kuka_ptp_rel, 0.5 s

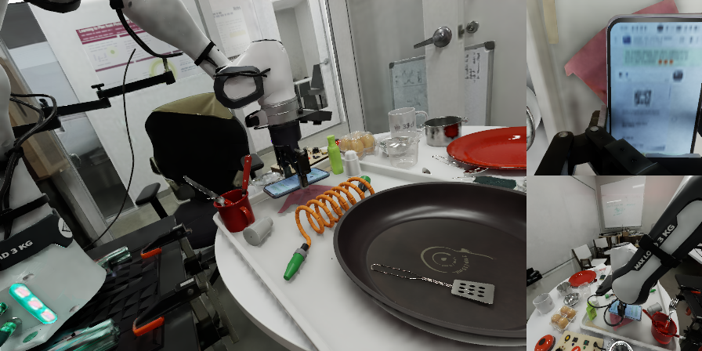R joints 49 39 -35 -126 47 148 160, 515 90 59, -3 3 -100, -5 -100 -3, 79. Camera 237 -474 333, 31 89 -34, 87 -41 -28

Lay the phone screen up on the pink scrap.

PTP_REL {A1 3.33, A2 3.47, A3 -2.61, A4 1.02, A5 5.98, A6 -1.39, A7 -3.26}
GRIP(38.4)
